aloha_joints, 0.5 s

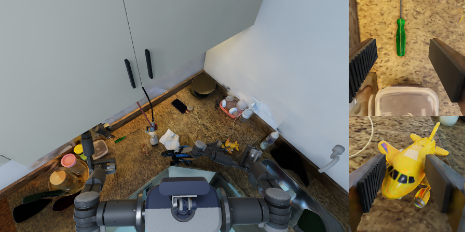R joints -49 84 22 -92 -16 133 97, 469 -348 75, 40 -76 -52, -85 -52 10, 42. L joints -126 -79 87 -103 -31 127 44, 532 463 158, 18 -28 -94, -84 -54 0, 54. Camera -87 35 1383, 53 -1 -85, -2 -100 0
[-2.203, -1.386, 1.521, -1.798, -0.539, 2.220, 0.768, 0.72, -0.847, 1.462, 0.389, -1.606, -0.286, 2.315, 1.693, 0.56]

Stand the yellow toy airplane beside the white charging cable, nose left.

[-2.203, -1.386, 1.521, -1.798, -0.538, 2.220, 0.768, 0.74, -0.873, 1.464, 0.382, -1.567, -0.293, 2.272, 1.715, 0.50]
